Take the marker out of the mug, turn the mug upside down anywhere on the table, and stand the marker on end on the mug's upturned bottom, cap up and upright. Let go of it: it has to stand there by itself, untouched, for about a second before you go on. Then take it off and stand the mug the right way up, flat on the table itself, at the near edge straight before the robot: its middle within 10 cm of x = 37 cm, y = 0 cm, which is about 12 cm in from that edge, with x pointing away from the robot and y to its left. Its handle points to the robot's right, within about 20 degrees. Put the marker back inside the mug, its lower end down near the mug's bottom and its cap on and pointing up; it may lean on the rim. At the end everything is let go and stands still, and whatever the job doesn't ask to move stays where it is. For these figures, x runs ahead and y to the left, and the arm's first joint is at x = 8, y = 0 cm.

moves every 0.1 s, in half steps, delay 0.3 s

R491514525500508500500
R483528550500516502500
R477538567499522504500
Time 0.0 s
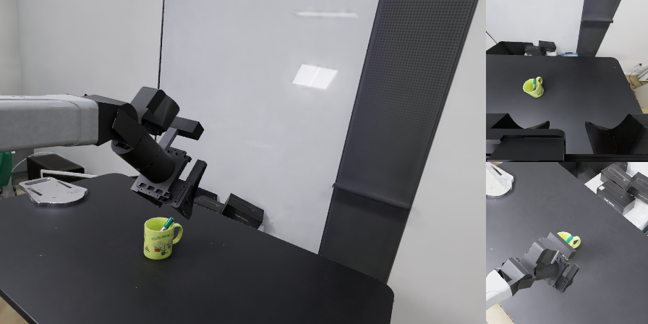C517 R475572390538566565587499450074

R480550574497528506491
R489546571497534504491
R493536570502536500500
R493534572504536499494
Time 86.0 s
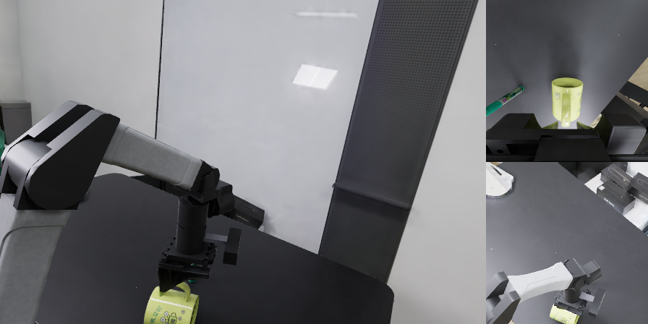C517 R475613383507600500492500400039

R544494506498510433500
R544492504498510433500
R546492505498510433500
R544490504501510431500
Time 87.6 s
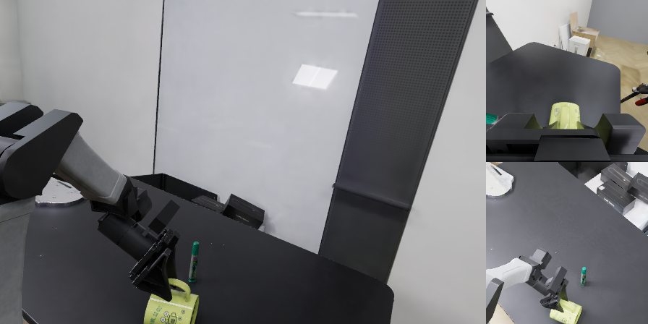C517 R480615382585552490490497401039

R512498500502504490500
R506500499500502492500
R503502496
hold
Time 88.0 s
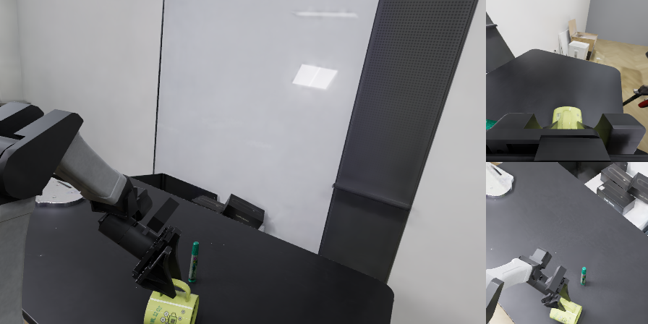C517 R482614383587548490489501401039

hold
hold
hold
hold
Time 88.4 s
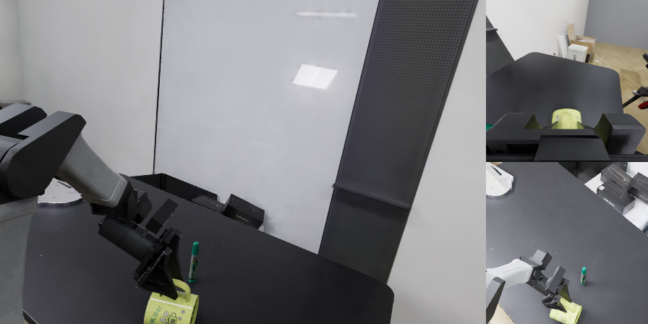C517 R482614382589545489488500401039

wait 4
R500500502502500502462
R500500502502500502462
R498474502503504517477
R496448499504506533486
R494440501508508546486
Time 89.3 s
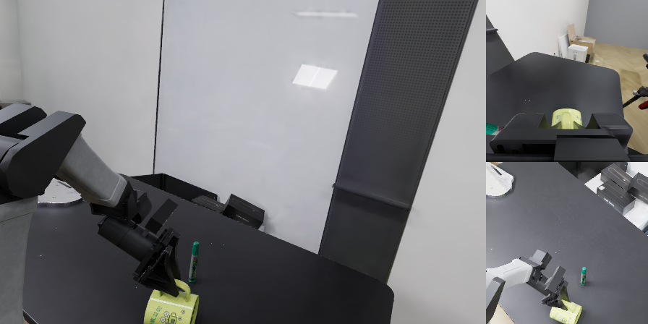C517 R482614382589545489488500401015

R498436500513510551486
R497448495513510551490
R491464492510508553490
R487476493510508555490
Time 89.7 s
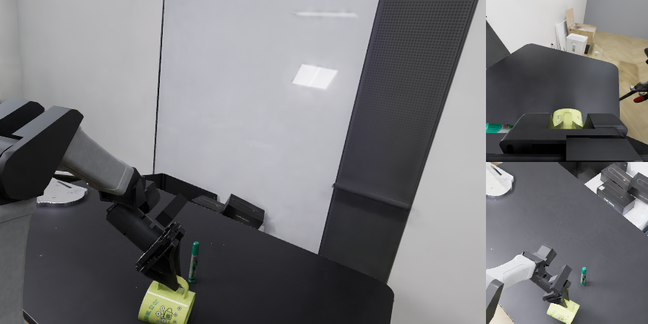C517 R482610383578561487484500401015

R486482497512508555490
R487488504516506556490
R487496506516506556490
R484506507516506558490
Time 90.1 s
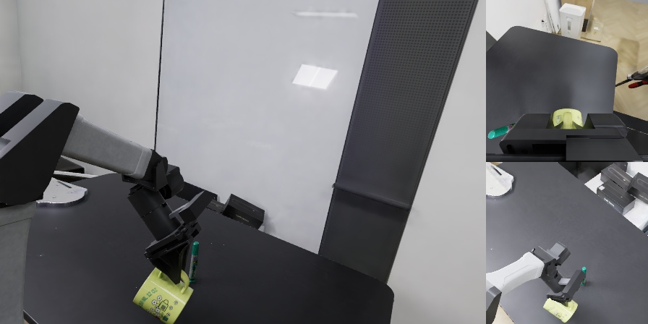C517 R482607382559580486477500403015

R482508509518506558490
R483508513522506557490
R483508515524506557490
R483508517526506556490
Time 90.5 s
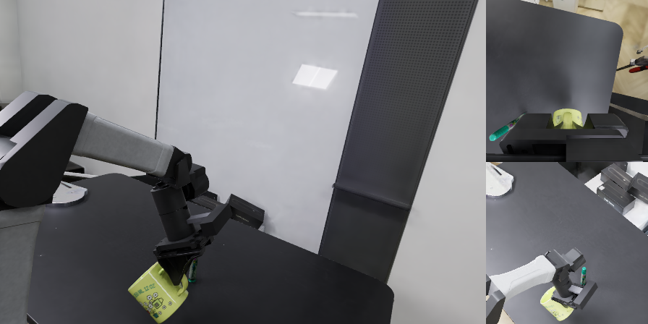C517 R481609381535593488470499405015

R484510519528506556490
R482512519530506557490
R484512521532506557490
R483514523534506557490
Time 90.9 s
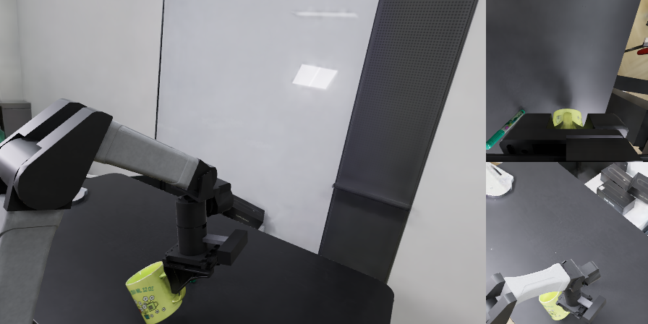C517 R481614380510599493464497407015

R485516528536506556490
R486516530539508554490
R488514532539508554490
R490500531535506541490
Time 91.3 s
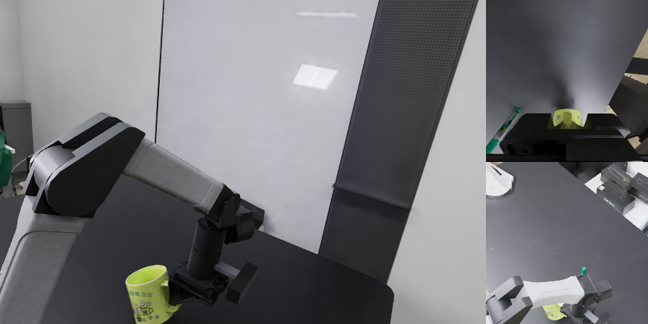C517 R480621379484599502460495409015

R492496529528504526490
R494490529524502515490
R495492528521502510490
R492498521516502511490
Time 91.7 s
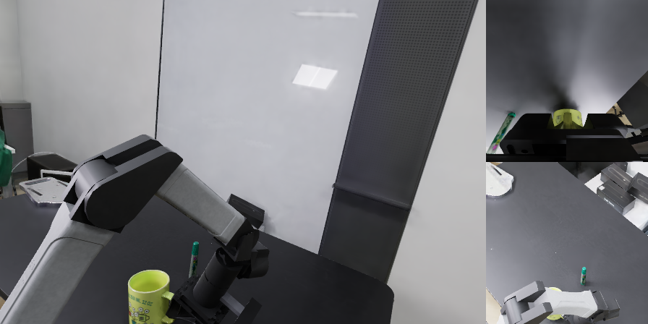C517 R479627379466593511457495410015

R491502517514502513490
R487504514512502514490
R484506511512504514490
R486508510510504512490
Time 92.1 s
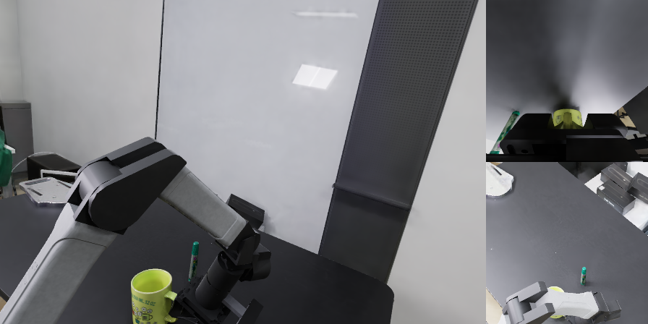C517 R480629381467593515458500409015

R488506508508502512490
R493502507506502509490
R495500505507502507490
R497500506505502507490
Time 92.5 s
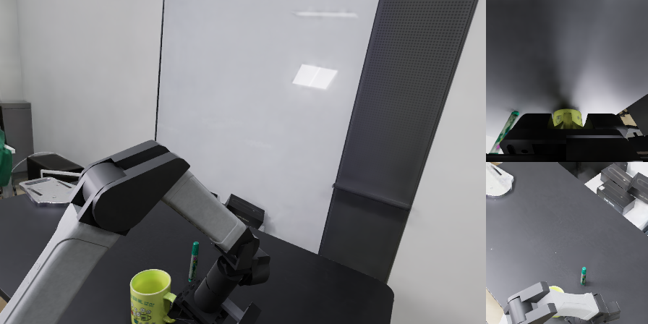C517 R479630382464592517457500410015

R497500506505502507490
R497500506505502507490
R497498504505502505490
R499498504
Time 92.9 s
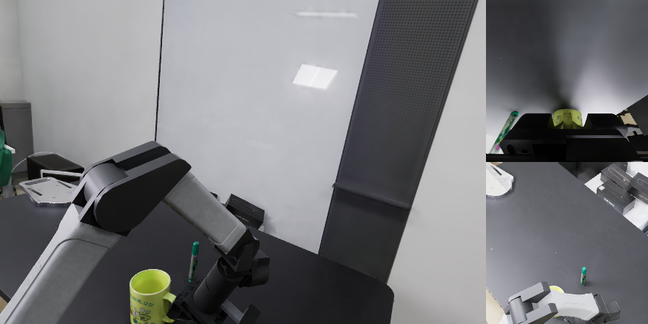C517 R479630382464591518457500410015

R500496502
R500496502
R500496502
R498496502
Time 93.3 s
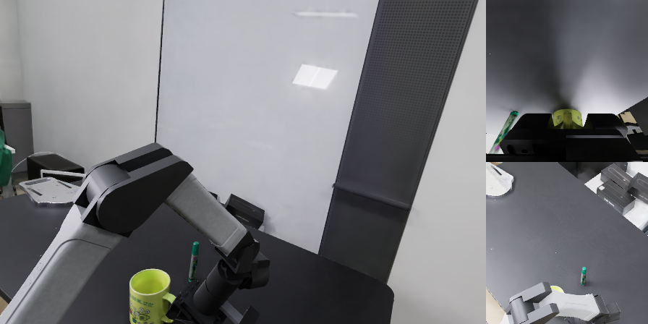C517 R478630383462591519457501410015

R496496501
R496496501
R496496501
R496496499502500502528
R496496499500500502528
R505470493500500502527
R521450484494498497505
